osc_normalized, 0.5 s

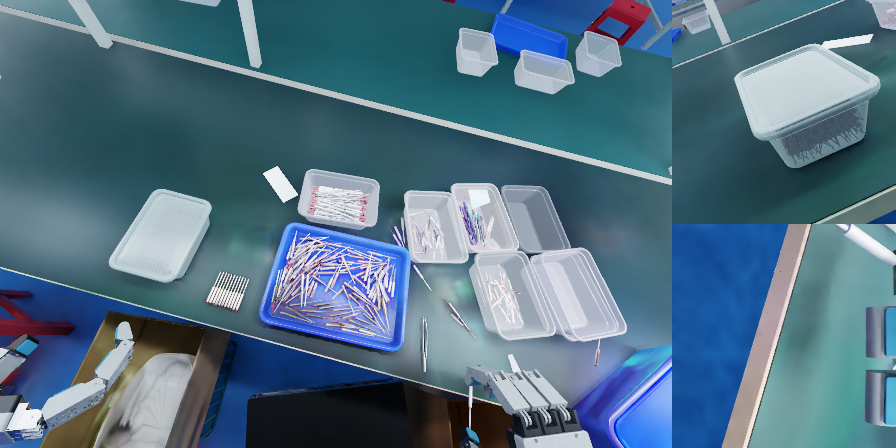R 211 -243 63, 18 5 -98, -82 55 -12, 47, tips -99 -57 141, -115 -134 143, -75 -130 134, -49 -146 130. L 391 472 107, 94 -1 -35, -1 -100 1, 106, tips -104 46 145, -135 172 142, -105 187 141, -75 199 139. Camera 348 62 631, 41 -12 -90, -9 -99 10

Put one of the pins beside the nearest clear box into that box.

[0.393, 0.134, 0.290, -0.117, -0.264, 0.174, 0.36, 0.000, 0.000, 0.000, 0.000, 0.000, 0.000, 0.000, 0.000, 0.000, 0.000, 0.000, 0.000, 0.000, 0.000, 0.000, 0.000, 0.000, 0.000, -0.50, 0.000, 0.000, 0.000, 0.000, 0.000, 0.000, 0.000, 0.000, 0.000, 0.000, 0.000, 0.000]
